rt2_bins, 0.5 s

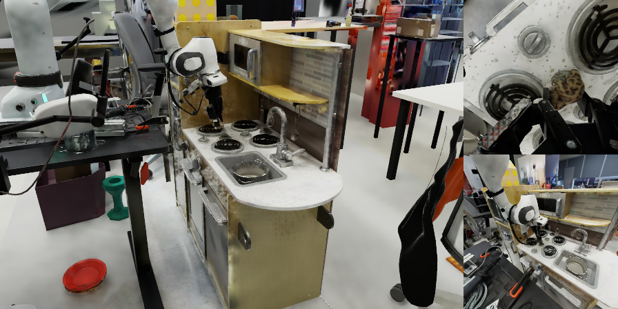R 610 61 143, 16 -2 -99, 56 83 7, 38. Camera 185 -1300 626, 31 86 -40, 94 -34 0

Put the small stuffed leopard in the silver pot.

0 128 128 127 128 128 128 254
